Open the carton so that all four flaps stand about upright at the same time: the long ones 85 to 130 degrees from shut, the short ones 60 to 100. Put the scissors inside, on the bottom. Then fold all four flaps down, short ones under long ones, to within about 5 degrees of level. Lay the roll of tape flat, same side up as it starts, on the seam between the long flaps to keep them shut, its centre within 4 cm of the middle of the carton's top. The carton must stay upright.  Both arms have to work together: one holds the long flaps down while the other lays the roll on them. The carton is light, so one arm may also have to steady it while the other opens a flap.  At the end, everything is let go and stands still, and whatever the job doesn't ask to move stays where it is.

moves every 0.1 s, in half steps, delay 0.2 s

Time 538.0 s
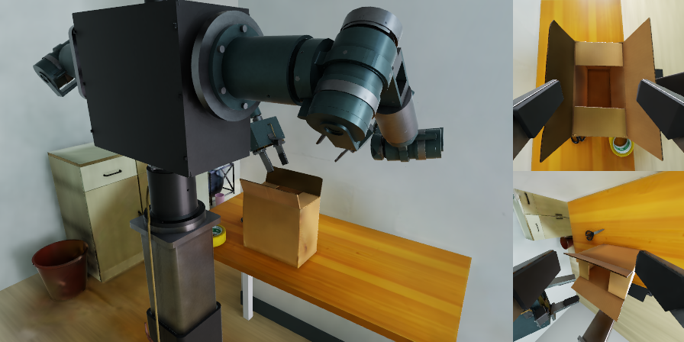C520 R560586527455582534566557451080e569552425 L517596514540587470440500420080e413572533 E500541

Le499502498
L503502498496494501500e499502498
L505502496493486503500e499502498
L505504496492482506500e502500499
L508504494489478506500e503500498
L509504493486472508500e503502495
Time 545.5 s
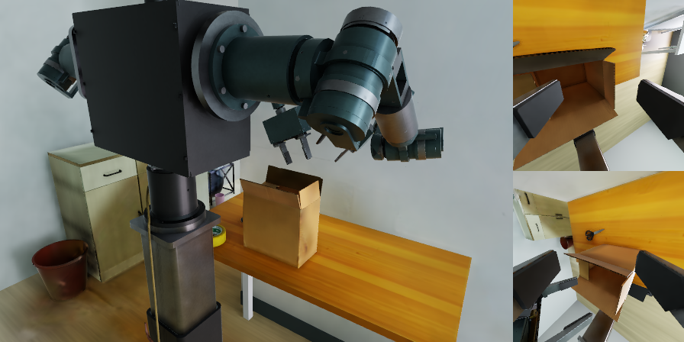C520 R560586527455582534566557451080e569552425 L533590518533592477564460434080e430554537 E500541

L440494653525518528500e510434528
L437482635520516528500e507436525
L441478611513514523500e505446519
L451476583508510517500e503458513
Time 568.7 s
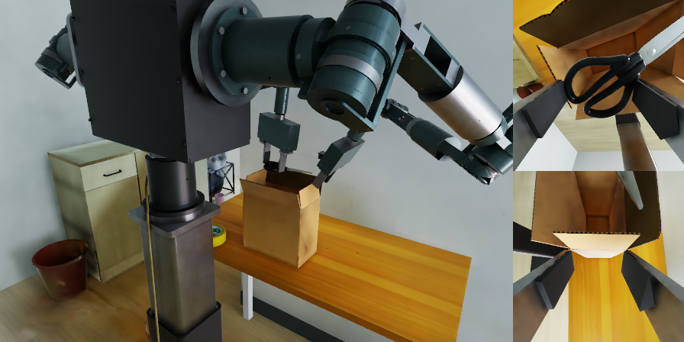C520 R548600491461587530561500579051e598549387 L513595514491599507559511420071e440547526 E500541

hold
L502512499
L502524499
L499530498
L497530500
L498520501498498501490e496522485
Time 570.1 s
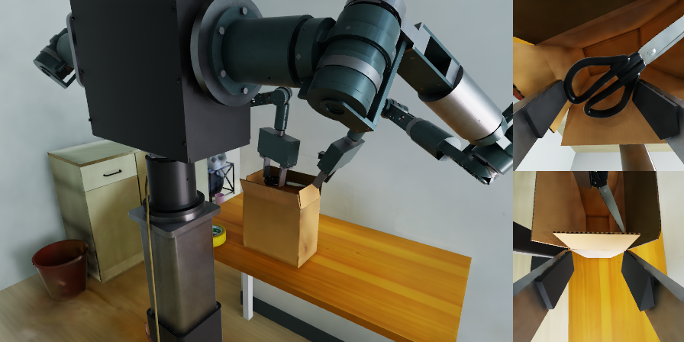C520 R548600491461587530561500579051e598549387 L513608514490599507560511421071e438553523 E500541

L503528495
L505524496
L505524496
L505526496
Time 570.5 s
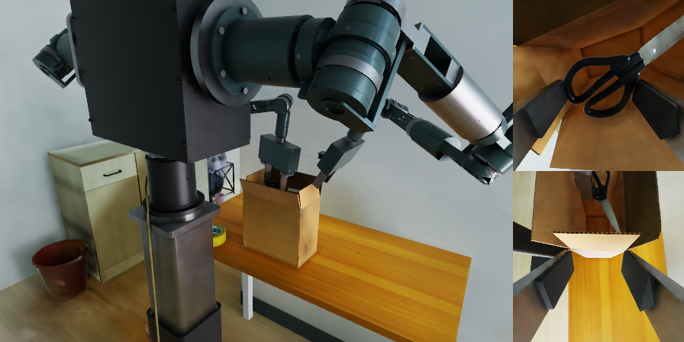C520 R548600491461587530561500579051e598549387 L514614514490599506560511421071e438556520 E500541

L503528495e499516483
L503528495e498516481
L503524495
L502524499
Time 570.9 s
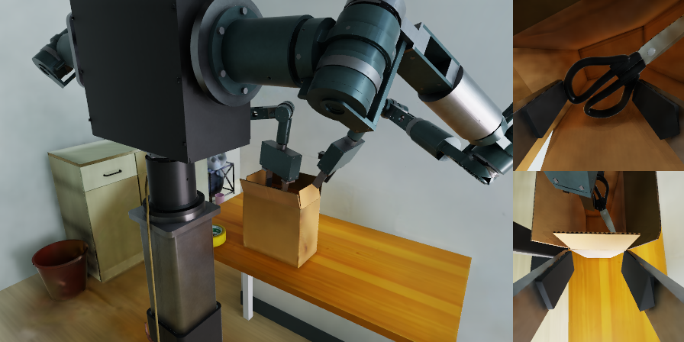C520 R548600491461587530561500579051e598549387 L515619513490599507560512421071e438557518 E500541

L499528498
L497528500
L498528501
L498518501
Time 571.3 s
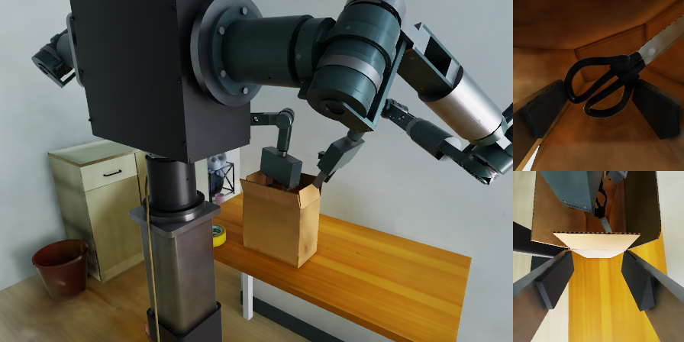C520 R548600491461587530561500579051e598549387 L515624513490599506560511421071e438559516 E500541

L498520501e494514487
L500526500e495516484
L498528497
L497528500
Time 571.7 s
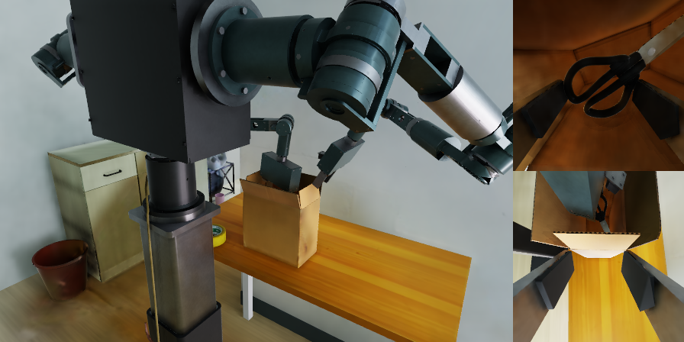C520 R548600491461587530561500579051e598549387 L515630513490599507560512421071e437560514 E500541

L499520498
L500518500499500498490
L500526500
L497530500
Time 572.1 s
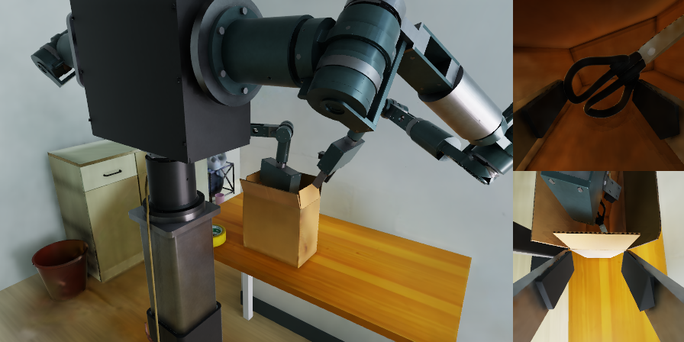C520 R548600491461587530561500579051e598549387 L515634513490599506560511421071e437562513 E500541

L498528501499500498490
L500528500
L498530501e496512485
L497518500e497510487
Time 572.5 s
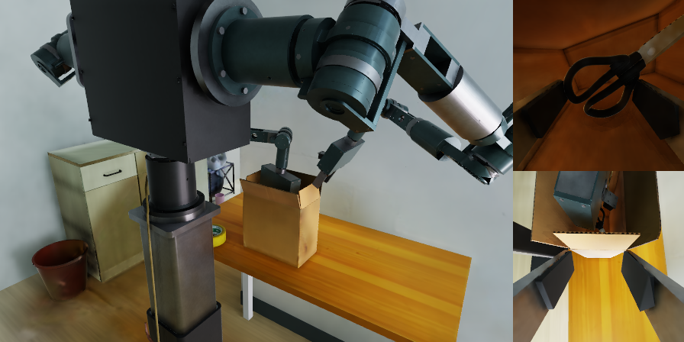C520 R548600491461587530561500579051e598549387 L515640512492600505560509421071e436563512 E500541

L499520496497500500490
L500526500
L500528500499500498490
L500528500
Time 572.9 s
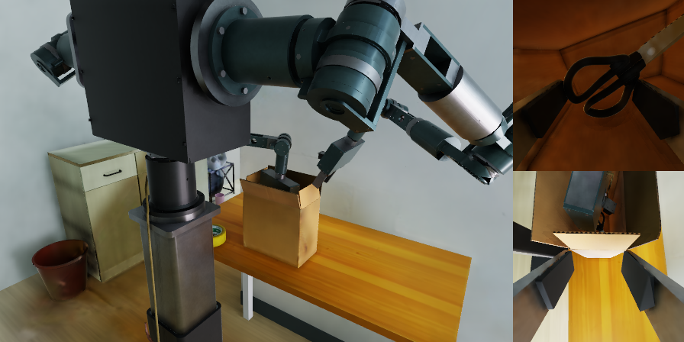C520 R548600491461587530561500579051e598549387 L515645513492600505560509421071e436564510 E500541

L497528500
L497528500499500498490
L500520500
L500520500
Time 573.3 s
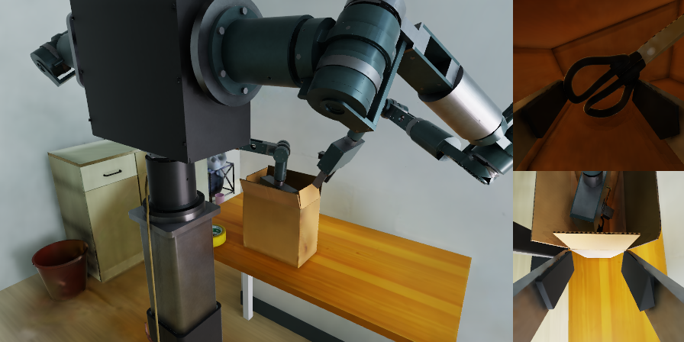C520 R548600491461587530561500579051e598549387 L515650513493600504560508421071e436565509 E500541

L500524500499500498490
L499526498
L499524498
L498522501499500498490
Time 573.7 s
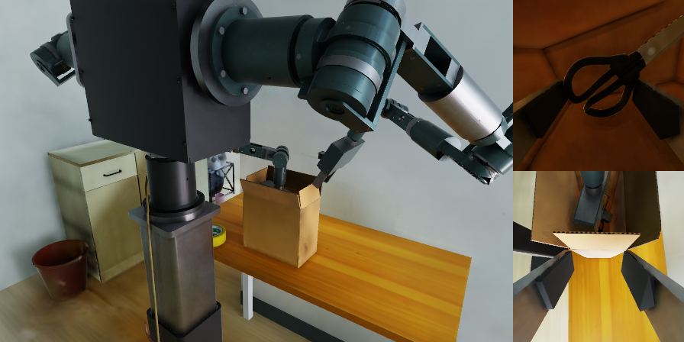C520 R548600491461587530561500579051e598549387 L515656513494600503561506421071e436565509 E500541

L500512500
L498512501
L500516500
L500514500
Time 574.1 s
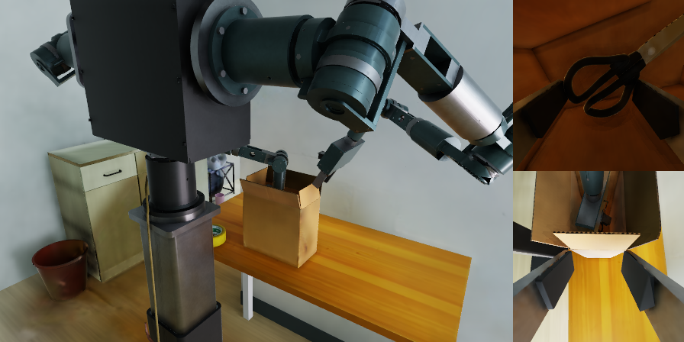C520 R548600491461587530561500579051e598549387 L516659512496600503561505421071e436565508 E500541

L502514499
L500512500
L500510500499500498490
L500510500
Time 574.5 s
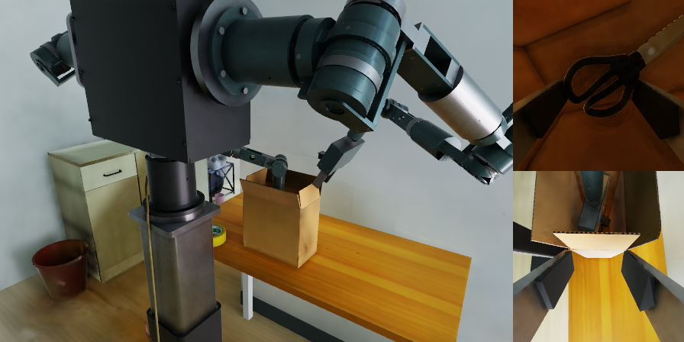C520 R548600491461587530561500579051e598549387 L515663512495600503561505421071e437565507 E500541

L500510500
L500510500
L500510500
L500506500
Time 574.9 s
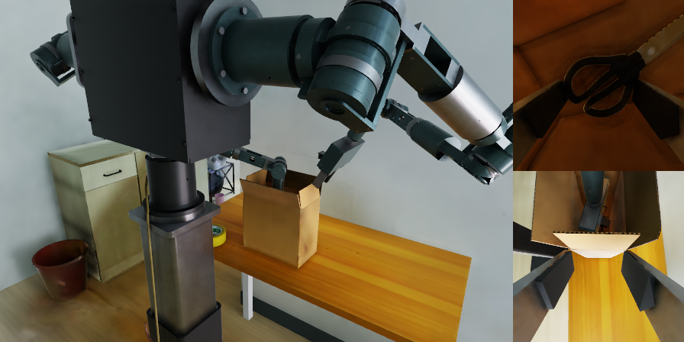C520 R548600491461587530561500579051e598549387 L515665513496600502561504421071e437565507 E500541

L500506500
L502508499
L500508500
L500508503
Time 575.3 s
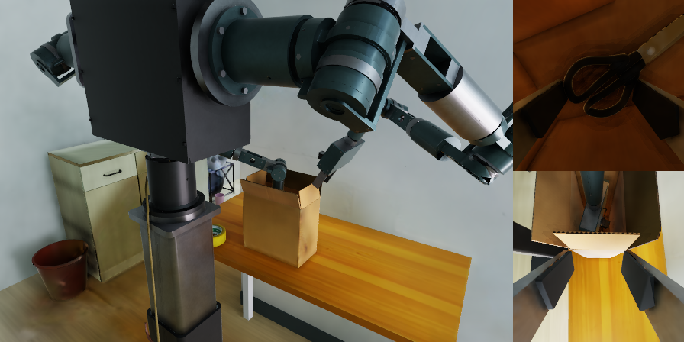C520 R548600491461587530561500579051e598549387 L515667513496600502561504421071e438564507 E500541

L501508502
L500508500
L500506503e500502500
L500504500
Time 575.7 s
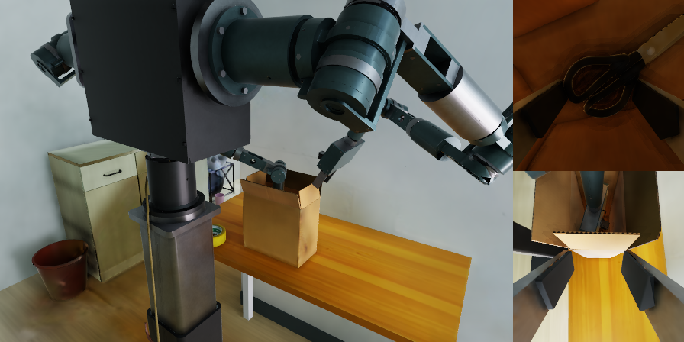C520 R548600491461587530561500579051e598549387 L515668512496600502561504421071e439562507 E500541

hold
hold
hold
L500500500499500498514
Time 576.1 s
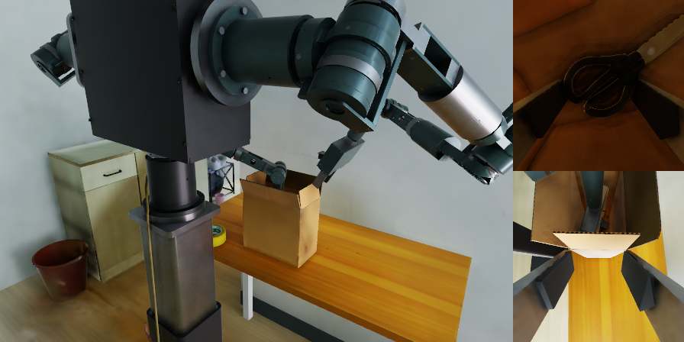C520 R548600491461587530561500579051e598549387 L515669513496600502561504421071e440562508 E500541

L500502500499500498510
L500502500500500500506
hold
hold
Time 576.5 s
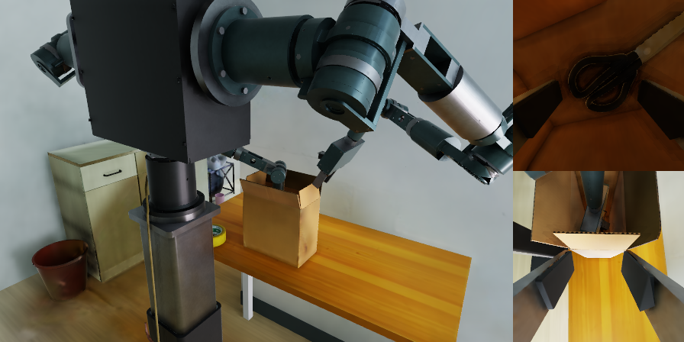C520 R548600491461587530561500579051e598549387 L515669513497600502561504420082e439562508 E500541

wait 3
L500480500
L498458501
L500428503502502503500
L500406503505502503500e484514502
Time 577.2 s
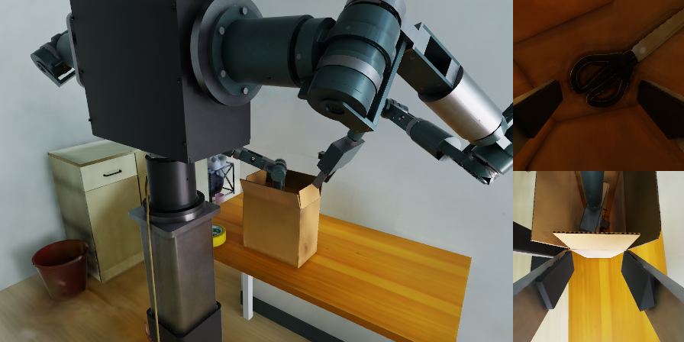C520 R548600491461587530561500579051e598549387 L516665512497600502560503420081e438563509 E500541

L502400503505500503460e490512497
L503400495502500503460
L504402499502500503460
L506400501502500503460
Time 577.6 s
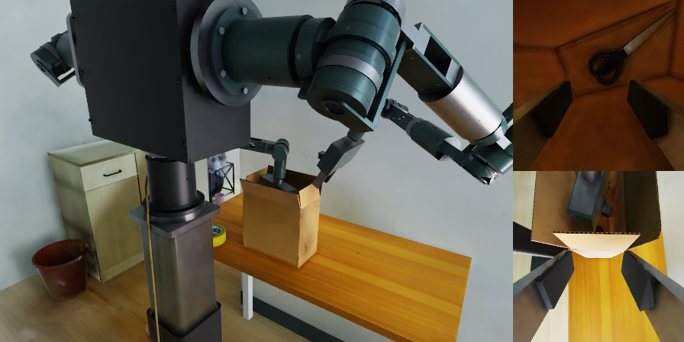C520 R548600491461587530561500579051e598549387 L514646513493600505559509420052e435564512 E500541

L506398501503500500472
L502400503502500499491
L493400508
L487398513
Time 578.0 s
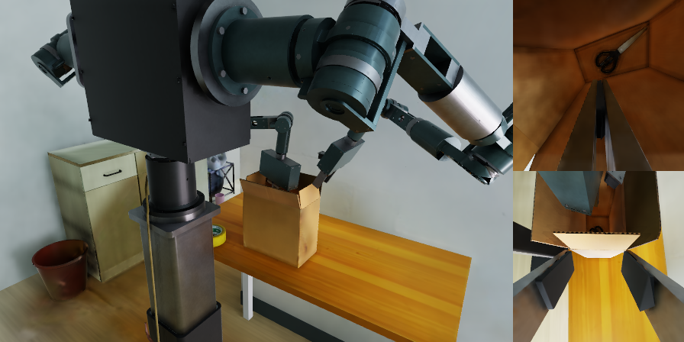C520 R548600491461587530561500579051e598549387 L515624513490599507559511420000e437560514 E500541

L502406509
L520410502
L509408508
L489410519e508458539
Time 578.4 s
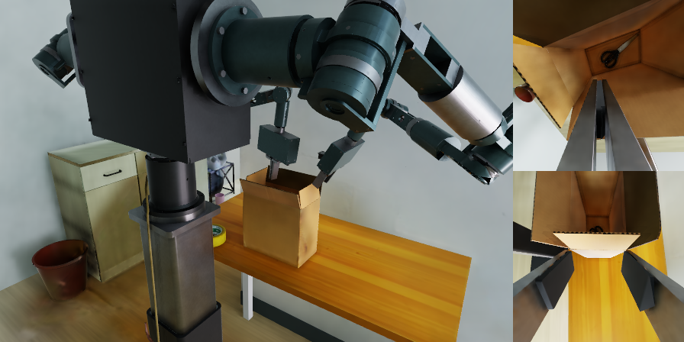C520 R548600491461587530561500579051e598549387 L514603515490599507559511420000e439555518 E500541

L468414531e490466554
L452418546
L473456527
L496492508
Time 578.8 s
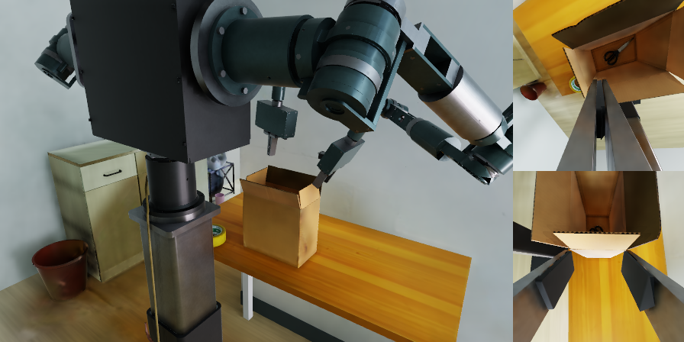C520 R548600491461587530561500579051e598549387 L510583519491599507559511420000e441548524 E500541

hold
hold
L496518501491496495500e481518508
L483558508469488481500e430560525
L465590523454478465500e368600536
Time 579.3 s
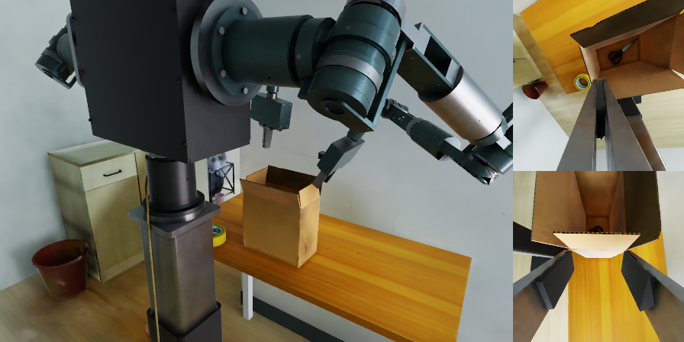C520 R548600491461587530561500579051e598549387 L507580521492600505560509420000e436549528 E500541

L443592541451468455500e317614534
L432562552460466453500e303594520
L424534553472470461500e321564507
L444516539487480477500e382532503
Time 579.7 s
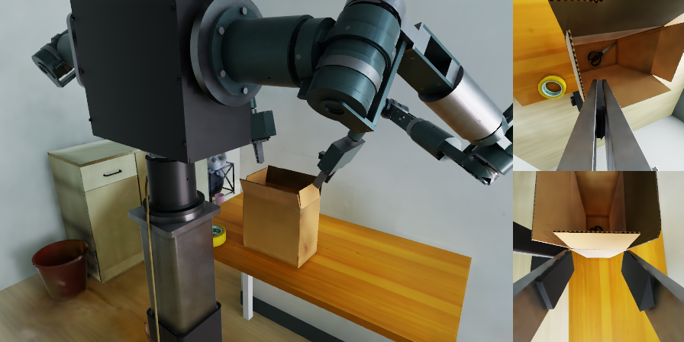C520 R548600490461587530561500579051e598549387 L501596526523594475569466436000e412566533 E500541

L473508517498492494500e454510501
L494502502
hold
hold
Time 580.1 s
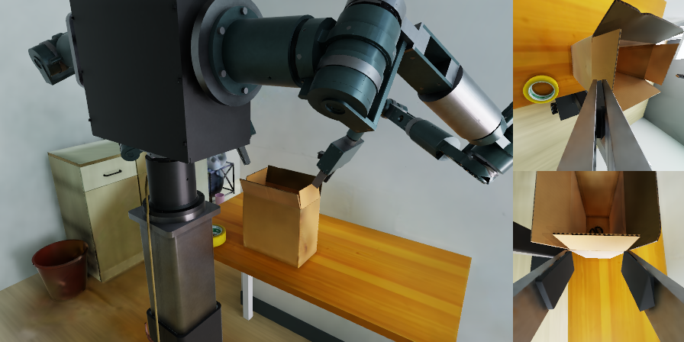C520 R548600491461587530561500579051e598549388 L491598533540587470570450448000e389573534 E500541

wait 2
R494510502 L506512498
R491518505 L509522495
R489522506500498500500 L511526494500502500500
R489524506 L512526493
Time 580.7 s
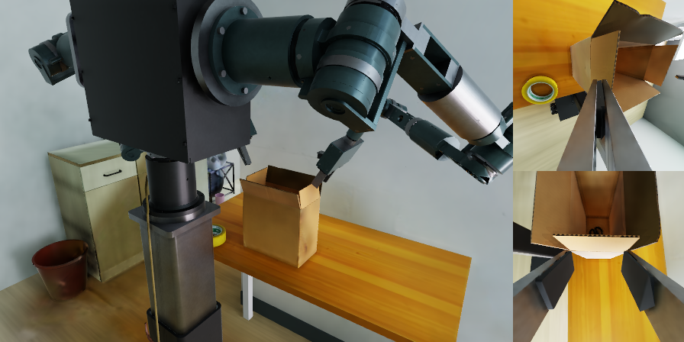C520 R547600491461587530561500579051e597549388 L492599532540587470570450449000e389574534 E500541

R488524507 L512526493
R489522506 L512524493499502498500
R491516505 L509520495
R488514507 L511516491
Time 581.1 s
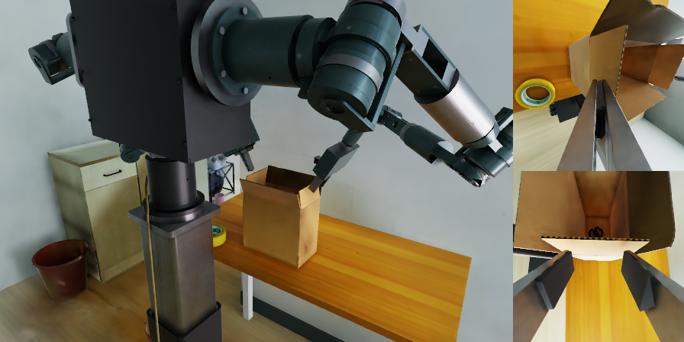C520 R545605493461587530560500580051e596551389 L495605531540586470569450448000e390575532 E500541

R482516512 L517514486
R480516513 L520514484
R480514513 L519514485
R483512514 L516512488
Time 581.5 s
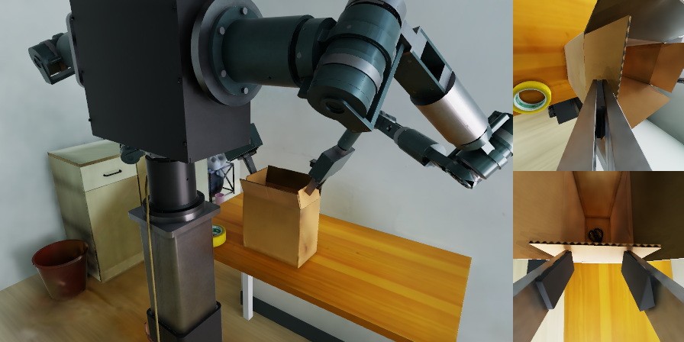C520 R542608495461587530560500580051e593553391 L498608529540586469569449448000e391576531 E500541

R483512514 L517512486
R478512515 L520512484
R478510515 L519510482
R477510516 L520512484
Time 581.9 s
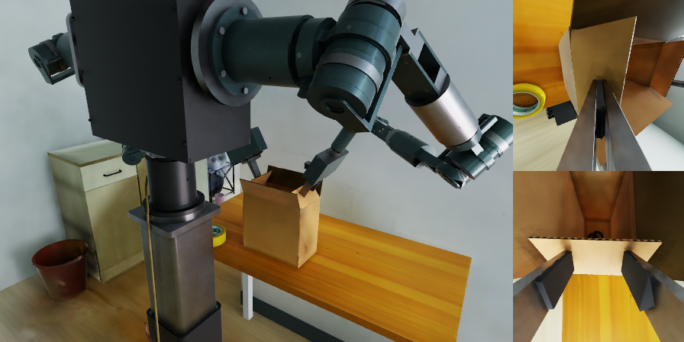C520 R539611498461587530560500580051e591554395 L502611526540586469569449448000e394576529 E500541

R480508513 L517510486
R482510512 L517510486
R480510513 L519514485
R478510515 L519516485
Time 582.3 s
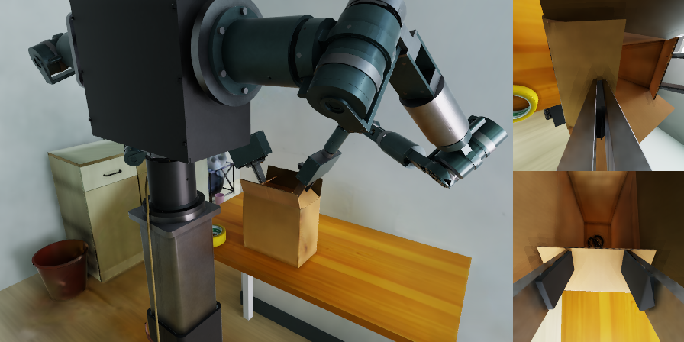C520 R535612501461587530560500580050e588555398 L505613523540586469569449448000e397577527 E500541

R482510512 L517514486
R488514507 L511516491
R494520505 L505520493
R497514502 L502512499
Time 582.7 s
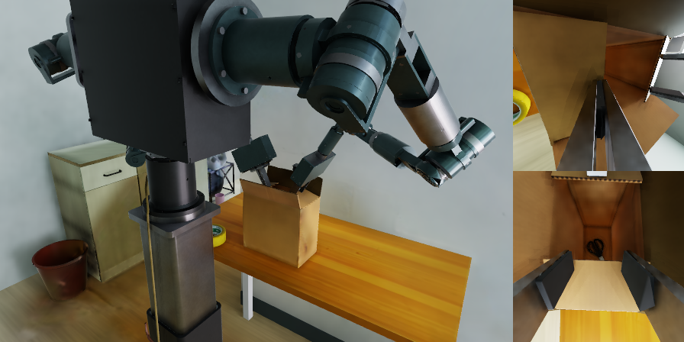C520 R531615504461587530560500580050e585556401 L509616520540586469569449448000e400577525 E500541

R499504498 L500504500
R493478491 L492470506
R488456484 L483440514
R487452480 L484428518
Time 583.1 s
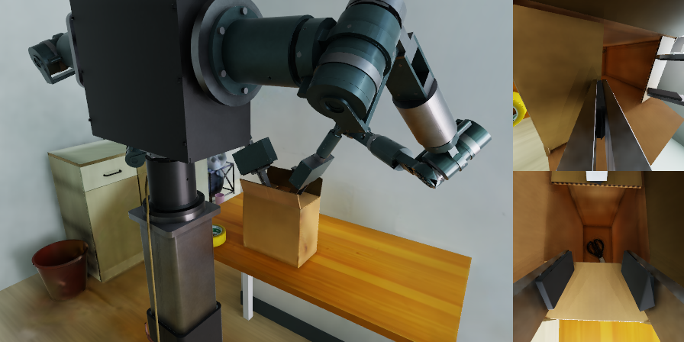C520 R530617505461587530560500580050e584557401 L510618520540586469569449448000e400577525 E500541

R489452483 L482430519
R480452478 L476436524500500500540
R472454471 L467444529500500500540
R471456470 L464446531502500499532
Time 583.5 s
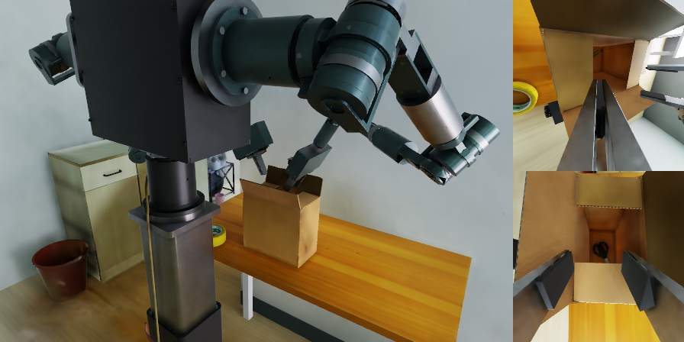C520 R526606500461587530560500580050e587554400 L505602523540586469568449448009e400574530 E500541

R471456470 L464446531502500499510
R484474482 L479470519
R496494495 L496492508
hold
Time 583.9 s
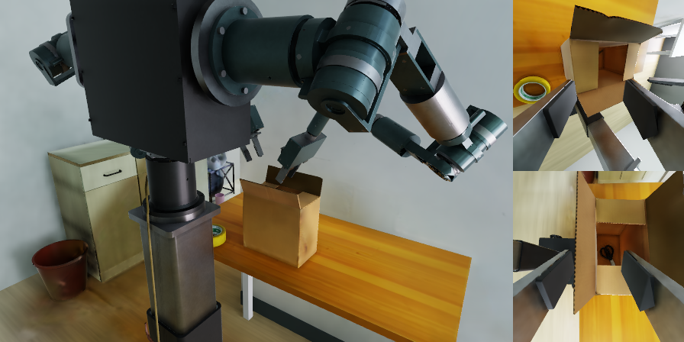C520 R520597494461587530560500580050e589552399 L498592528540586469568449447050e397571534 E500541

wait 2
L486536508503498508500e486506498
L443624525512492521500e446522489
L382714535524488537500e399536478
L322762530532494546500e369536471
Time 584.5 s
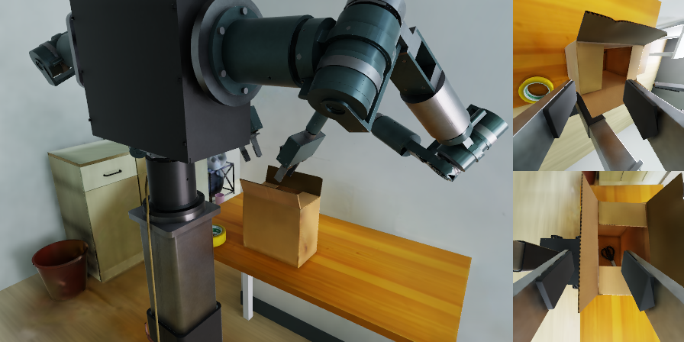C520 R519596493460587530560500580050e589552399 L495597531537588472571453447050e393572534 E500541

L291752511532504549500e364526468
L301700495525510541500e387514470
L368616485514512524500e427504479
L443546489506506511500e470502491
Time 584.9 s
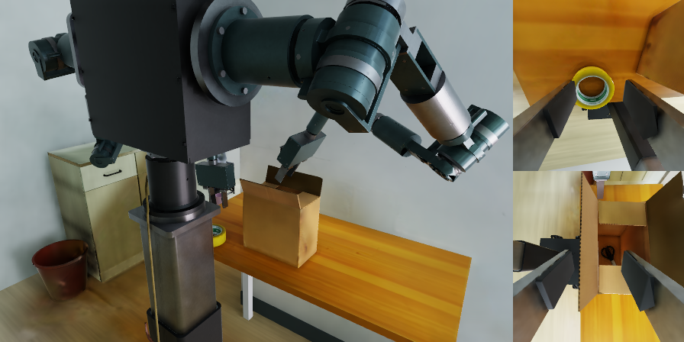C520 R520596493460587530560500580050e589552399 L459647537508600495581491442050e371578530 E500541

L490508497
hold
hold
hold
